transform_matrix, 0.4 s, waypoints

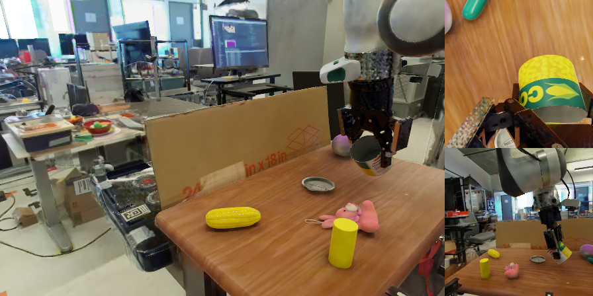R 535 -141 62, -4 -19 -98, -98 19 0, 65. Camera 264 424 285, 77 -55 -33, -59 -81 -2
matrix: -0.184 -0.982 -0.040 0.535 -0.963 0.188 -0.191 -0.141 0.196 0.004 -0.981 0.062; gripper: 0.065

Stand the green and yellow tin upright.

matrix: -0.254 -0.966 0.045 0.508 -0.949 0.258 0.181 -0.127 -0.186 0.003 -0.982 0.067; gripper: 0.025
